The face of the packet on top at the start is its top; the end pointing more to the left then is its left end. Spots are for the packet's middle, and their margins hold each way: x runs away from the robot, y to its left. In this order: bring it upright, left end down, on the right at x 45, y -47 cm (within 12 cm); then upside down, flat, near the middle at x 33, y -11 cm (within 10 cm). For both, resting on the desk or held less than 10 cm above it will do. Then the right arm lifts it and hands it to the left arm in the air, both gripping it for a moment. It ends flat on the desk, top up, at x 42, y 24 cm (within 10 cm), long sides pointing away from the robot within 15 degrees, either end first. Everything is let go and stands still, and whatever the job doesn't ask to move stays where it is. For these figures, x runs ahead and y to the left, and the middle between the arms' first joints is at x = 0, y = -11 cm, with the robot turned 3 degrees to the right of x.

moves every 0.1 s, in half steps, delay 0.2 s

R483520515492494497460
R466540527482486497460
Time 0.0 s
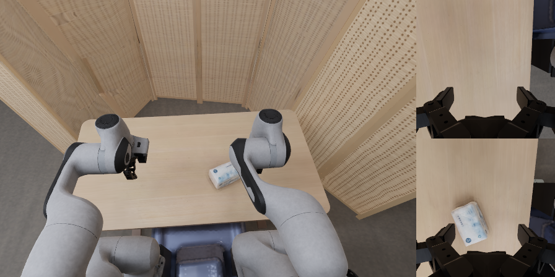C558 R547721357501600502507502400085e553638237 L424721351500600501500501400085e427639232

R466540529482486497460
R455554543474484496460
R450562552470482494460
R443570558468478493460
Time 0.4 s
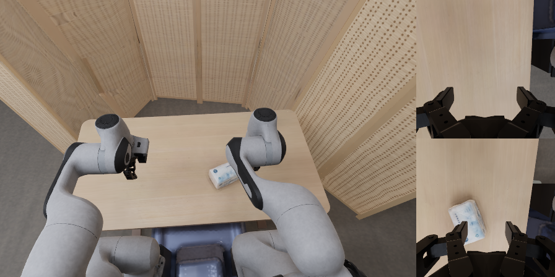C558 R544724358502600498511498401047e553636242 L424721351500600501500501400085e427639232

R439576561464476493473
R437578563464476493488
R439576561462476493500
R443576558464478493500
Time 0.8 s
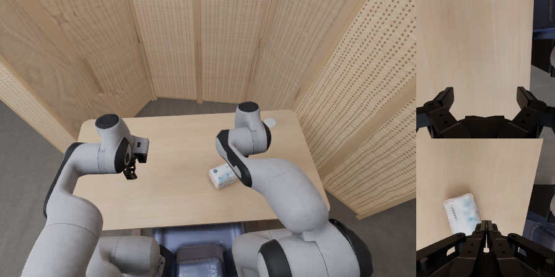C558 R536733364506599486521485403002e551631260 L424721351500600501500501400085e427639232

R445576556465478491500
R449576556467478491500
R466556543475482492499
R473562538481486492499
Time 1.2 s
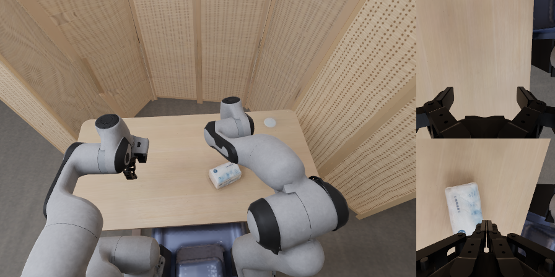C558 R527744371510596472530471409001e547631282 L424721351500600501500501400085e427639232

R479564532485488493499
R482566527487488493499
R484562525489490493499
R486558523492492493499
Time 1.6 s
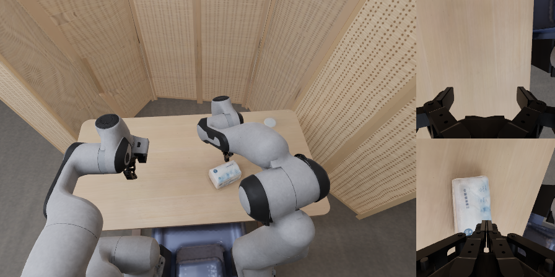C558 R522753376513593465534463414001e544634298 L424721351500600501500501400085e427639232

R490552521494494494499
R494546520498494494499
R497538516498496494499
R497534514500496496499
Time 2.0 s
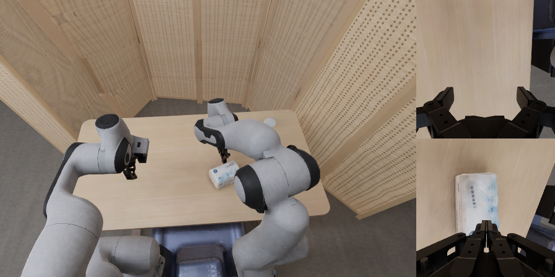C558 R519760378514591461536459416001e542638305 L424721351500600501500501400085e427639232

R497530514
R497530514
R497530512500498494499
R497528512500498494499
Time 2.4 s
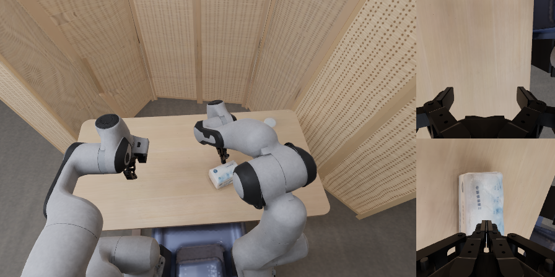C558 R519763379514591461537459417001e542639308 L424721351500600501500501400085e427639232

R499524512500498494499
R499520512500498494499
R501516510500498494499
R501514510500498494499
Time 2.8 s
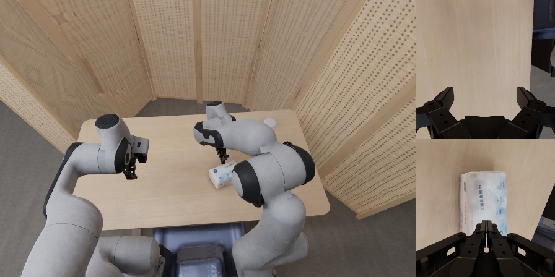C558 R518765379514591461537459417001e541640309 L424721351500600501500501400085e427639232

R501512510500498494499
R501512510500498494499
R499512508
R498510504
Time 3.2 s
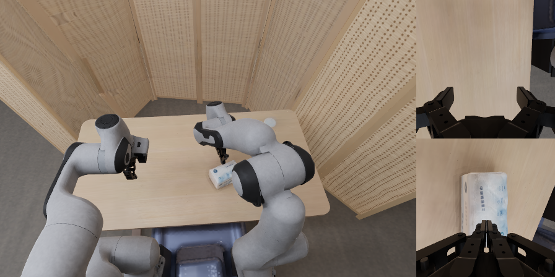C558 R519766379515591461537459417001e541640310 L424721351500600501500501400085e427639232

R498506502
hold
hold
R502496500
